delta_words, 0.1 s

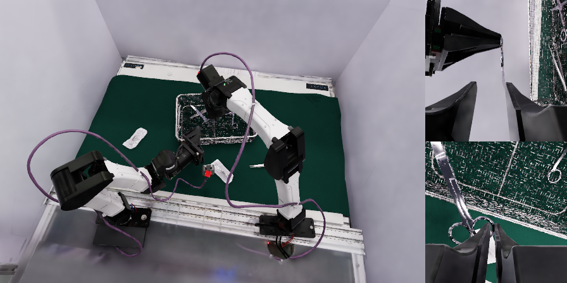R 1 751 521, -18 89 41, 93 2 37, 5. L -55 750 449, 69 4 72, -4 100 -2, 33. Camera 932, 0 88 48, 100 0 0

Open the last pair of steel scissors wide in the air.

R right 8 up 21 near 3 tipaway 2 cw 2 close 5 L right 14 up 6 away 13 tipaway 1 tipright 1 open 1
